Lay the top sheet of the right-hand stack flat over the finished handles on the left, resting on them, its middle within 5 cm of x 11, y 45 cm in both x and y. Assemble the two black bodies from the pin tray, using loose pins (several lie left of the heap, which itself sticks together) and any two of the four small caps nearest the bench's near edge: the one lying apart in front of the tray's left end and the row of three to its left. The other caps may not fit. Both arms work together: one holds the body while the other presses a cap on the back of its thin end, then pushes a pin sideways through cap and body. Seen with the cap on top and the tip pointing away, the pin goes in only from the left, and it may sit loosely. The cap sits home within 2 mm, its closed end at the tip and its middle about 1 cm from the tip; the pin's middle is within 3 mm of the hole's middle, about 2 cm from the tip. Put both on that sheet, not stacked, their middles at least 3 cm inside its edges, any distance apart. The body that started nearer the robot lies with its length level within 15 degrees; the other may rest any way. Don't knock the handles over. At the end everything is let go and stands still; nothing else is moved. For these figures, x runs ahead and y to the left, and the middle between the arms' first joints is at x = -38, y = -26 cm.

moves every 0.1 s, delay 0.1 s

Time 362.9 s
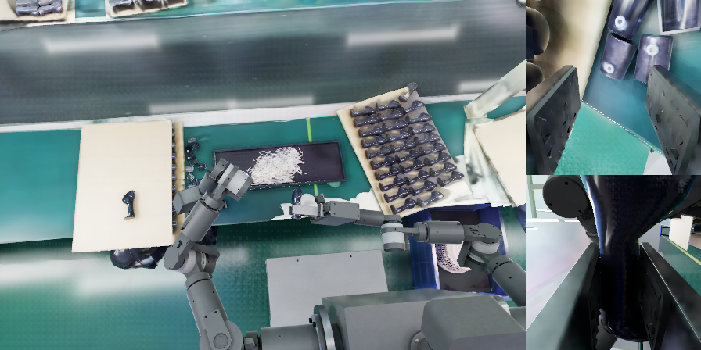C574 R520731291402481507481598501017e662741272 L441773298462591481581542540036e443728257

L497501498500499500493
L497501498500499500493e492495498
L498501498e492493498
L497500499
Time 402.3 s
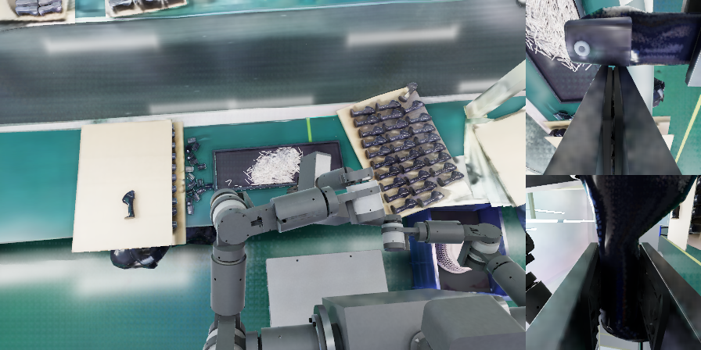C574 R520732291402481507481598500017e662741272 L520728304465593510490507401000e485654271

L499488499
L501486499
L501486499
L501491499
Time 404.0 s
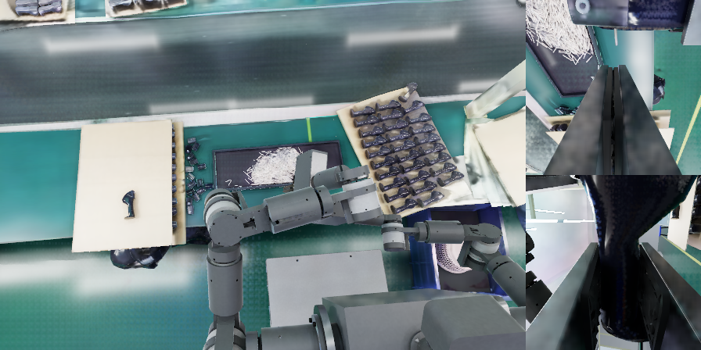C574 R520732291402481507481598500017e662741272 L517725303465593510489507401000e482652271

L499503501
L500503501
L500503500
L500503500
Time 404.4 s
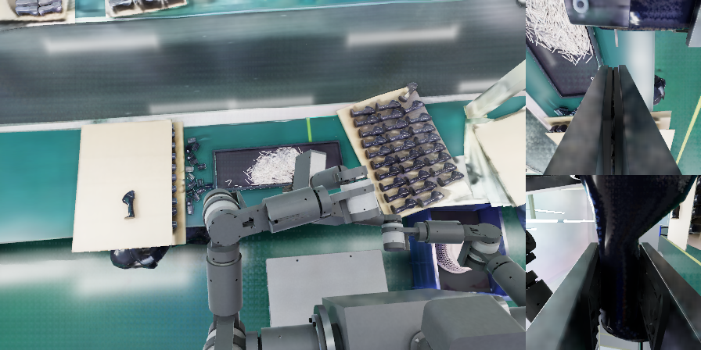C574 R520732291402481507481598500017e662741272 L516726304465593510489507401000e482653271

L500503500
L500503500
L500502500
L500502500
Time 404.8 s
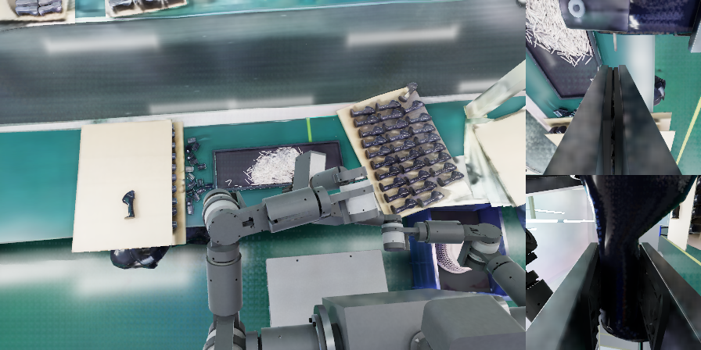C574 R520732291402481507481598500017e662741272 L516727303465593510489507401000e481653271

L500502501
L500502501
L500502500
L500503500
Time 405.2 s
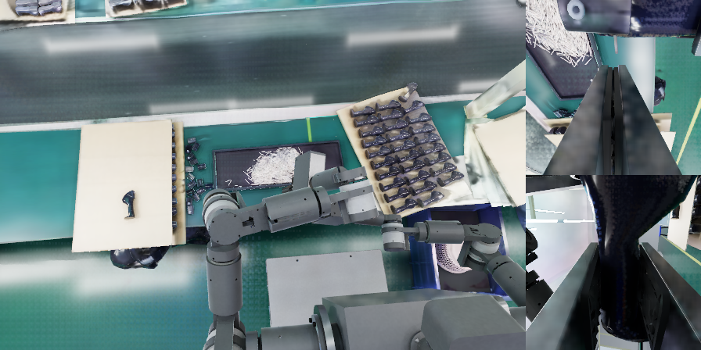C574 R520732291402481507481598500017e662741272 L516728304465593510489507401000e481654271

L500503500
L500502500
L500502501
hold
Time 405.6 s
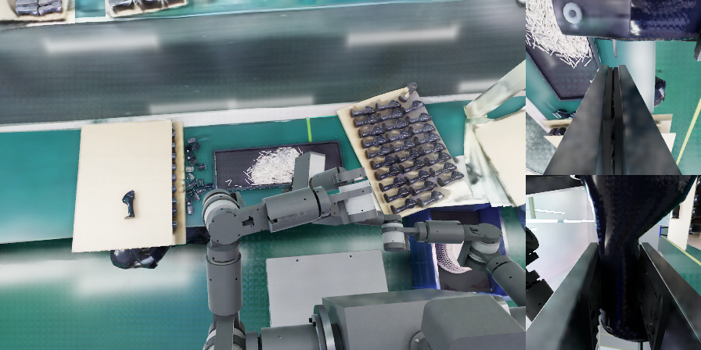C574 R520732291402481507481598500017e662741272 L516729304465593510489507401000e481654272

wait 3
L501501500
L502501500
L502500500
L502500499
L502501499
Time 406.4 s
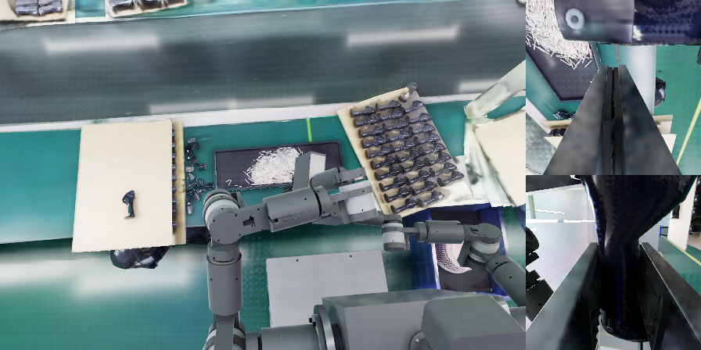C574 R520732291402481507481598500017e662741272 L517729304465593510489507401000e482654272

L503501500
L503500500
L503500500
hold
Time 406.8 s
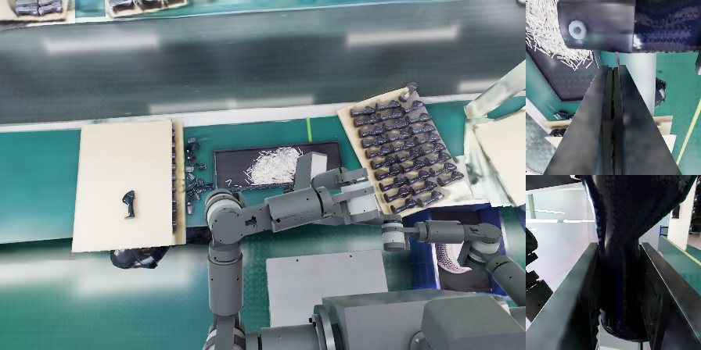C574 R520732291402481507481598500017e662741272 L518729304465593511489507401000e483654272

hold
L502500500
L502500501
hold
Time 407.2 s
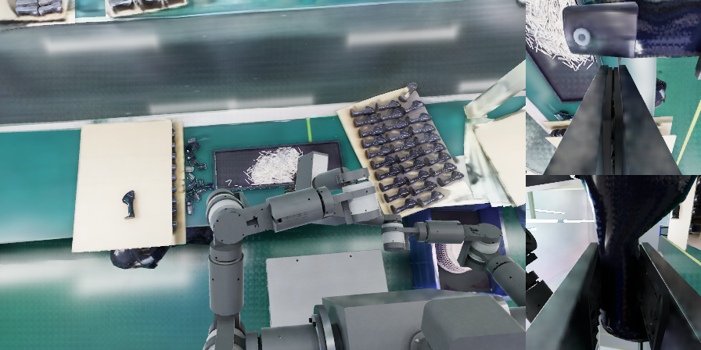C574 R520732291402481507481598500017e662741272 L518729304465593511490508401000e483654272

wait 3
L501499499
L502499499
hold
L502499500
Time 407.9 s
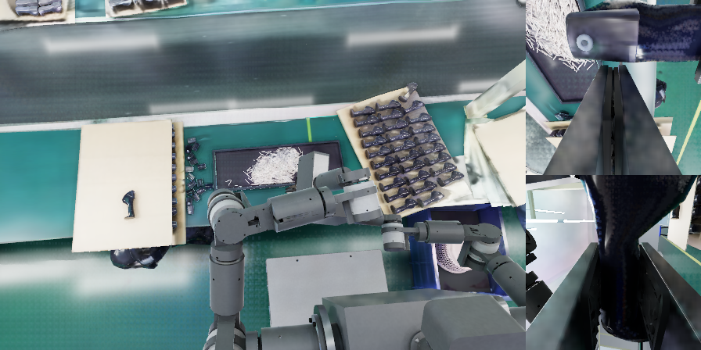C574 R520732291402481507481598500017e662741272 L519729304465593511490508401000e484654272

L503499500
L502499500
L502498500
hold
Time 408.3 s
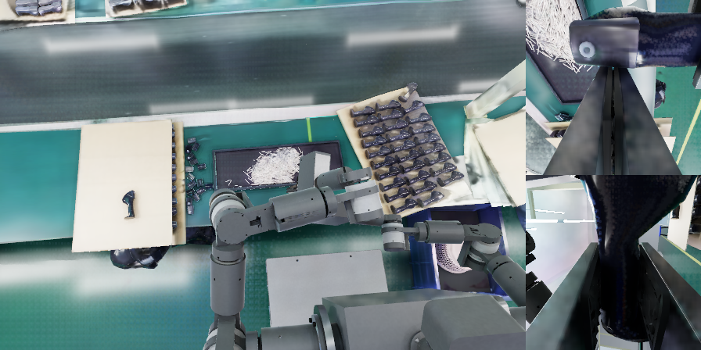C574 R520732291402481507481598500017e662741272 L520729304465593511490508401000e485654272

hold
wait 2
L497499500
L495499500
L496494500
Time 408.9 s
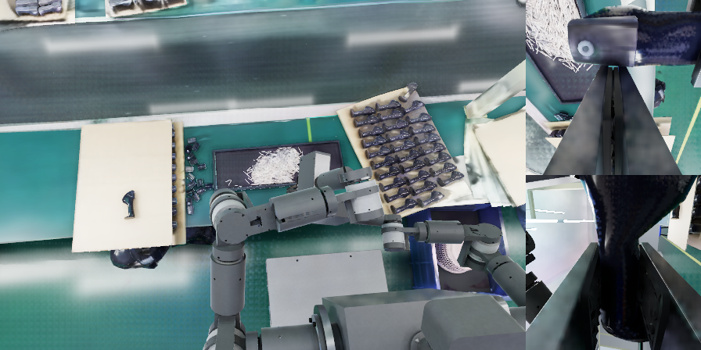C574 R520732291402481507481598500017e662741272 L519729304465593510490507401000e485654272

L498489500
L500487499500500500540
L502486498500500500540
L503486499500500500537
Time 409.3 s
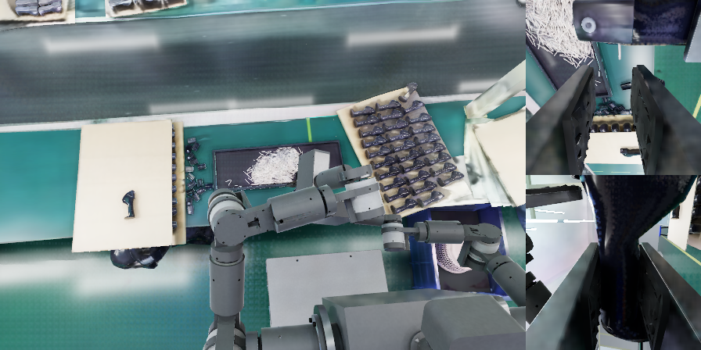C574 R520732291402481507481598500017e662741272 L519725304465593510490507401029e484653271

L502492500500500500516
L501497500500500500505
hold
hold
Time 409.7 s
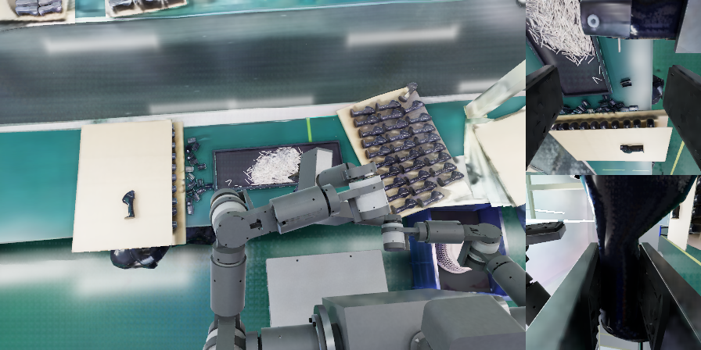C574 R520732291402481507481598500017e662741272 L519722304465593510490507401056e485651270

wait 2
L500500506e501501501
L499498521e507505502
L498497531e511508503
L497498525e509507503
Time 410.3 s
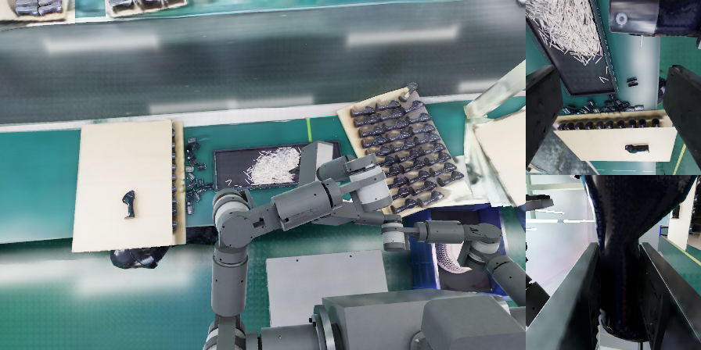C574 R520732291402481507481598500017e662741272 L520720309466593511489507401056e487652270

L498499511e503503501
L499500502
hold
hold
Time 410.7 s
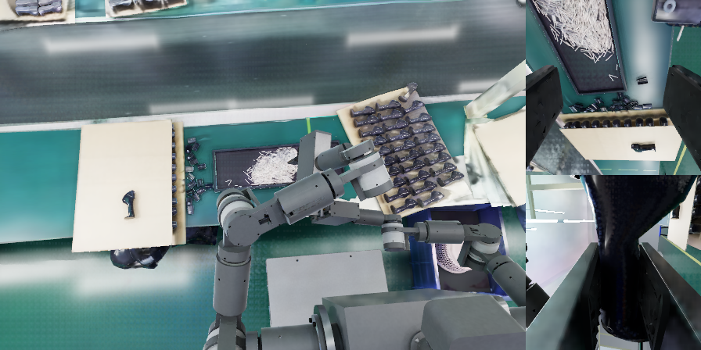C574 R520732291402481507481598500017e662741272 L519720314466593511489508401056e489653271

hold
L498502495500500500475
L497504489500500500475
L496504488500500499491
L497503492
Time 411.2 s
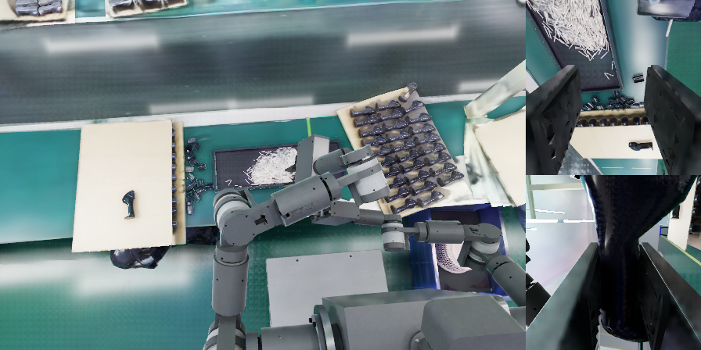C574 R520732291402481507481598500017e662741272 L517721311465593510489507401033e487653271

L497503493500500500475
L498504492500500500476
L498504492500500500493
L497503492
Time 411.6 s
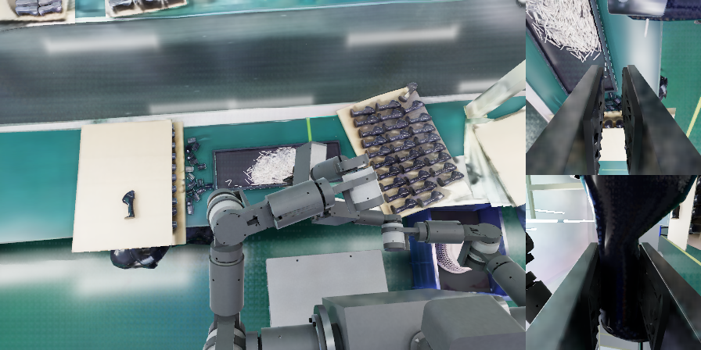C574 R520732291402481507481598500017e662741272 L516723307465593510489507401008e484653271

L498502494
L499503496499499500493
L498505497499499500493
L498505497
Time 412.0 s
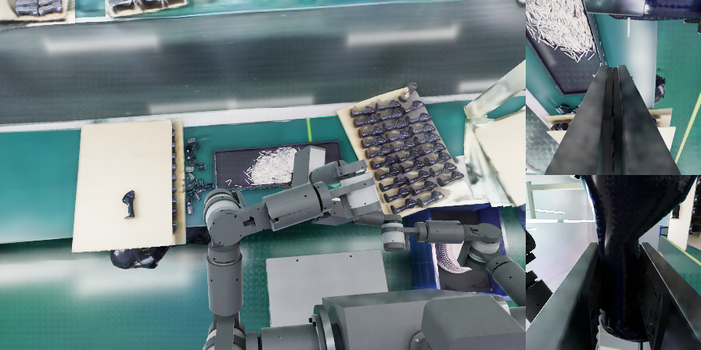C574 R520732291402481507481598500017e662741272 L516724305465593510490506401000e482653271

L499505498
L500503499
L500503500
L499504500
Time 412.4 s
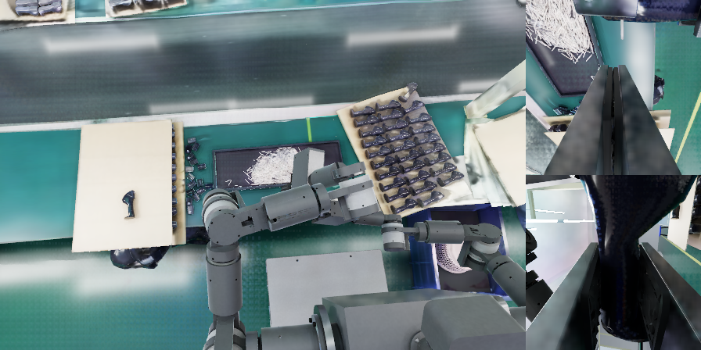C574 R520732291402481507481598500017e662741272 L515725304465593509490506401000e481653271

L499504500
L500503500
L500503500
L500503500
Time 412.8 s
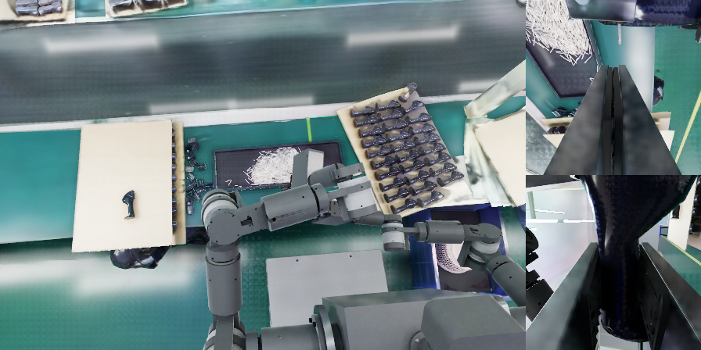C574 R520732291402481507481598500017e662741272 L515727304465593509490506401000e481654271

L500503500
L499502500
L499502500
L500503500
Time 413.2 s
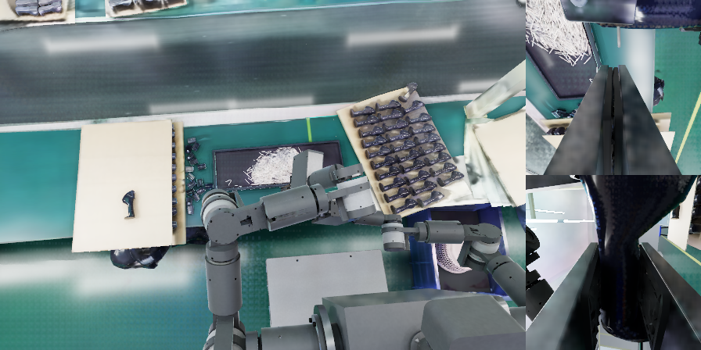C574 R520732291402481507481598500017e662741272 L515728304465593509490506401000e480654272

L500503500
L500502501
L500502501
L500503500
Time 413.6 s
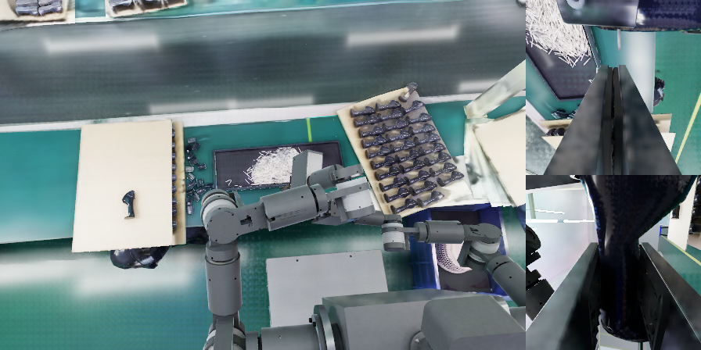C574 R520732291402481507481598500017e662741272 L515729304465593509490506401000e480654272

L500502500
L500502500
L499502500
hold
